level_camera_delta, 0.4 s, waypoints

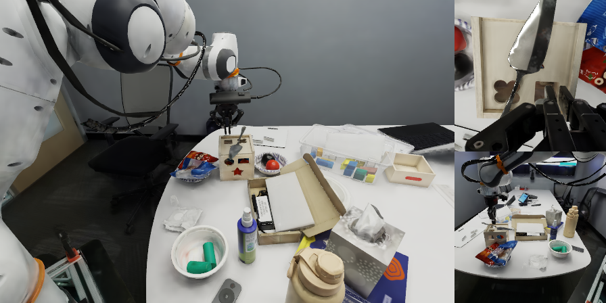R -18 407 794, -1 100 -1, -100 -1 -6, 12. Camera 602, -2 54 84, 100 5 0

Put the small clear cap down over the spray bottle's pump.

R441484438501491499513
